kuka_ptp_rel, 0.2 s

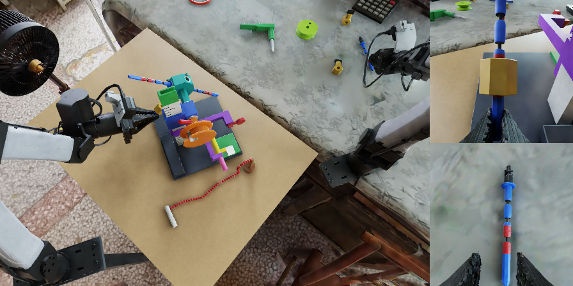R joints -50 86 33 -1 -30 -30, 272 -598 49, 70 -8 -71, -16 -99 -4, 30. L joints -29 114 41 46 55 24, 288 78 73, 4 -97 -25, -100 -4 -1, 8. Camera -83 15 709, 36 -10 -93, -32 -95 -2

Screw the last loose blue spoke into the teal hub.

R: PTP_REL {A1 0.03, A2 -0.09, A3 -0.13, A4 0.16, A5 0.15, A6 0.03}
R: GRIP(29.7)
L: PTP_REL {A1 0.00, A2 0.17, A3 -0.07, A4 0.40, A5 -0.02, A6 -0.18}
L: GRIP(5.2)
